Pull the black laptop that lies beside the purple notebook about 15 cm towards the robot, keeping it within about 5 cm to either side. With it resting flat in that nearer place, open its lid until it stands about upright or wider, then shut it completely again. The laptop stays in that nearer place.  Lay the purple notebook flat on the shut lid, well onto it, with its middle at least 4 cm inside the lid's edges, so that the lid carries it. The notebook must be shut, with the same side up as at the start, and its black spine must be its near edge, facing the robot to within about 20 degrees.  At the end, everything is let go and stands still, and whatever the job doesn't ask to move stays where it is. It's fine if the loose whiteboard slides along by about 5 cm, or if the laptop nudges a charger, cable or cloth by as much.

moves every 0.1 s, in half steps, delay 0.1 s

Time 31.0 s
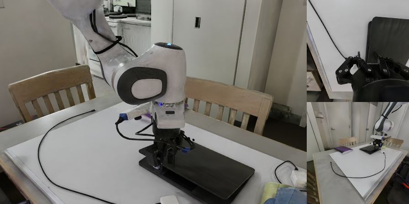C525 R508619390499600499567501575053e434473352

R504546502
R505538507
R505524509
R507516511
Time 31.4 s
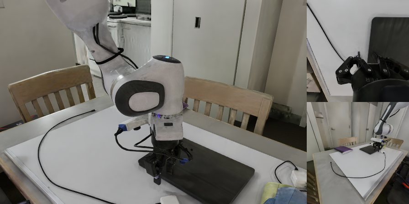C525 R508625389499600498567502575053e436476355

R507508511
R508506513
R509504511
R509504511
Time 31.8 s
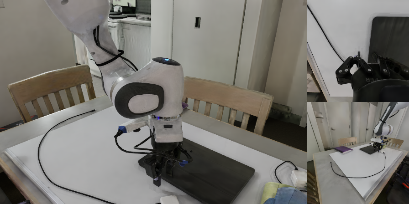C525 R508626389500600498566501575053e437476356

R507504509
R505504507
R503504504
R502502502
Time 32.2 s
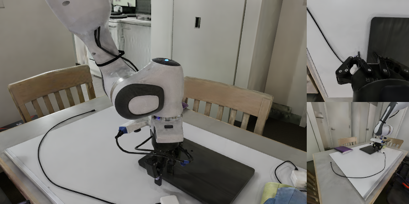C525 R508626390500600500566500575053e438477355

hold
hold
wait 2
R486462532502502498500
R472426563504504497500
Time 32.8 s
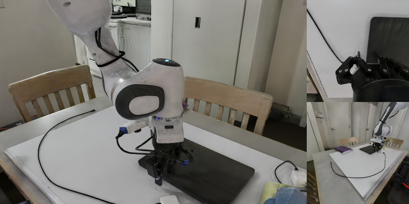C525 R509627390501600500565500576053e437477356

R449404600509510489500
R426390620514514484500
R409400628519520478500
R400418622524526473500
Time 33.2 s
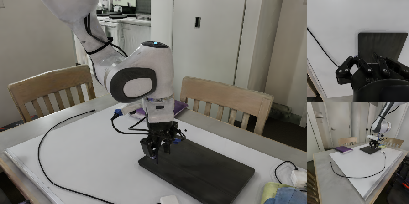C525 R505616407507600506568491573053e431473356

R397436616526528471500
R399446612526530469500
R407460617526530469500
R414470624526530469500
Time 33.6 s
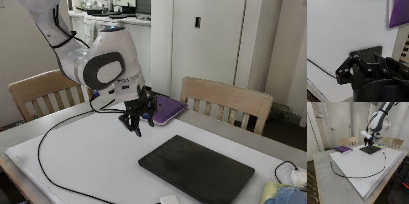C525 R492607429524595518573470561053e417471358

R431494632522526469500
R448514641518524466500
R467528651517524464500
R478534660517526462500
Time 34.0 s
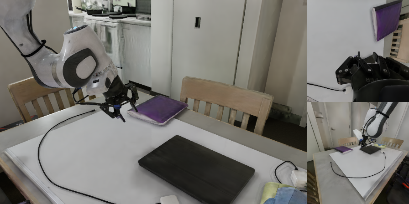C525 R478605448538589525575454548053e400477367

R483536669517524460500
R482536675517524460500
R483536669517522462500
R483532665515522464500
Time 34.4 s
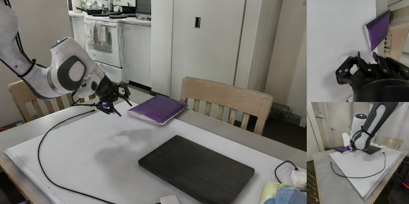C525 R472610471554580527571440536053e381497381

R488522640514518468500
R493514616512516471500
R502502577508512481500
R508492547508508487500
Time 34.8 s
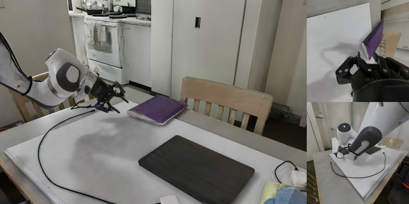C525 R468616489566570527564429528053e370521386

R511482526505506493500
R510476513504508497500
R505476509504508501500
R503476506504508501500
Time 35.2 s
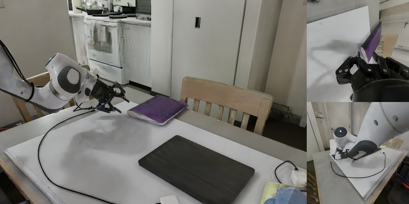C525 R470617493569567527561426527053e369528387

R499482504504506501500
R498490502
R496498498
R497502496
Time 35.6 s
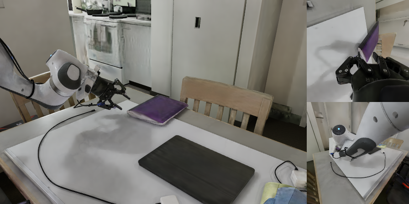C525 R470615494570566527562425524053e369528387

R499502496
hold
R501500496
R501500496
R501500496
R501500496
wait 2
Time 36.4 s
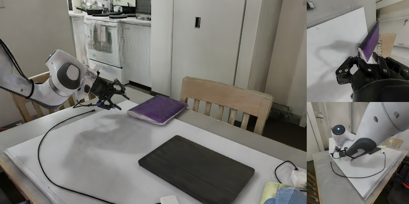C525 R470615494570567526562425524053e369528387

hold
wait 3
R495520507
R490544513
R492558515
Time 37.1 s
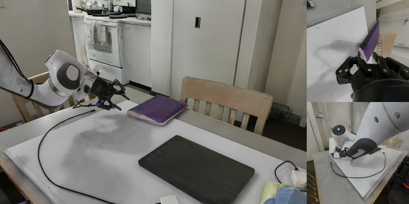C525 R469615494570566526562425524053e368529387

R496566518
R504560519e513562510
R510550519e515556508
R513536522
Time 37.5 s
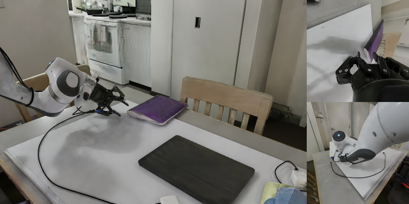C525 R468622493571566526562425523053e368534387

R517522524
R523512527
R527512526
R533512526496496503500
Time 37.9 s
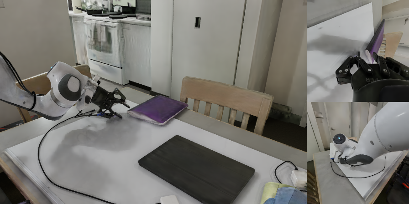C525 R470625494571565526561424522053e369539388

R535512525496496503500
R535512527496496503500e542520515
R533512526496496503500e542520515
R529512528
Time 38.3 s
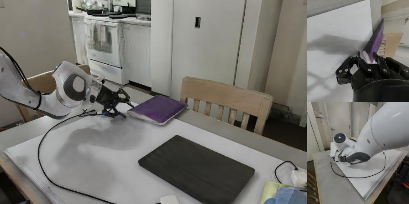C525 R475625496571565526562424522053e372540389

R529510528
R527510526
R527508524
R522508521
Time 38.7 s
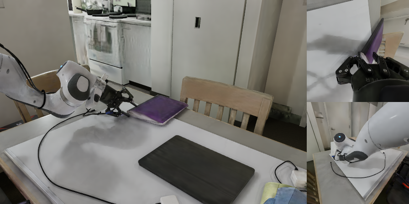C525 R478625497571566526562424522053e375541390

R514508518
R510508517
R508508515
R508508515
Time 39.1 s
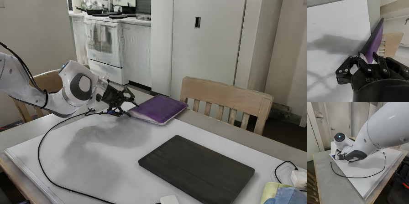C525 R479625498571566526562425522053e377541391

R508508515
R508508513
R507508509
R503508504
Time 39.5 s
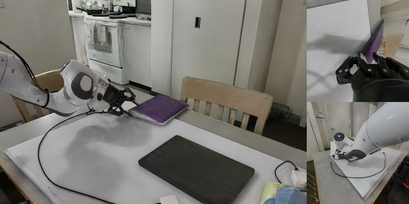C525 R480625499570566526562425524053e378542391

R500508500
R496508498
R496508498
R496508498
R496508498
R496508498
R496508498
R496508498
R496508498
R496506501
R496504503
R495504507
R495506509
R495506509
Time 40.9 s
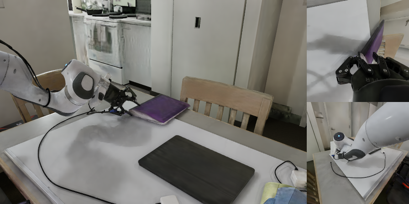C525 R481625500570566526562425524053e379542392

R495506509
R497506508
R497506508
R497506506
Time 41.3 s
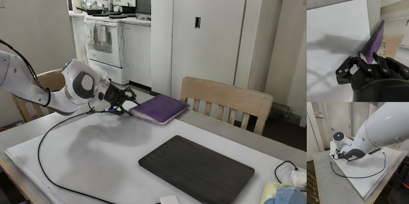C525 R480625501570567526562426524053e379542392

R497506506
R497506506
R497506506
R497506506
R497506506
R497506506
R497506506
R497506506
R497506506502500500460
R497506506502500500460
R497504506502500500460
R505498505502500498460
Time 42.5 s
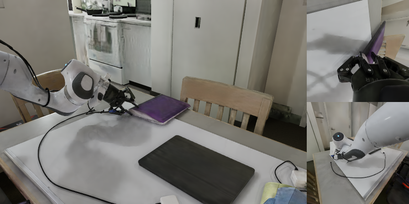C525 R479626501569567526563426525041e379542392

R508496503502502498465
R508496503502502498465
R508496503502502498465
R508496503
R508496503
R508496503
R508496503
R508484503
R508472503
R508456503
R508440503
R508420503
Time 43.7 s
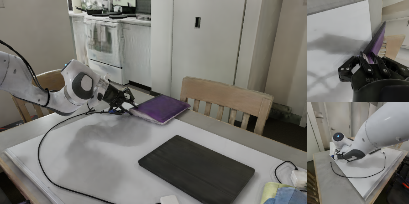C525 R479626501569567526563426525036e379542392

R510402501
R510390497
R511382493
R512400487
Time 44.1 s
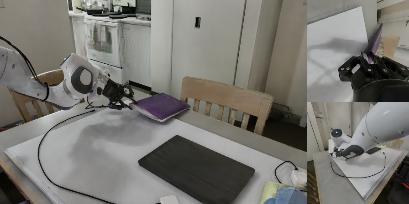C525 R479619503569567527563426524033e379539392

R510426481498502498468
R507448479498502498470
R503462478498502498470
R501466478498502498470
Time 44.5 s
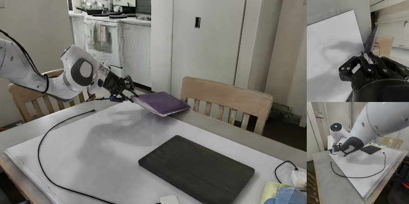C525 R480613504569567527563426524030e379535392

R501466478
R501468480
R498476482
R498486486
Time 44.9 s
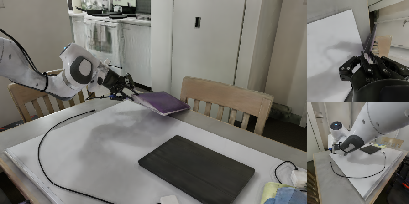C525 R480610503569567527562425524029e377533391

R499496490
R503502494
R504504499
R504506502
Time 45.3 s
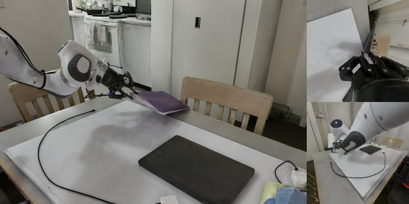C525 R480608501570567526562426524029e376531390

R504506502
R501506504
R501506504
R501506504
R501504504
R501504504
R501504504
R504458497502498500490
R507412491500494502490
R513368477500490502490
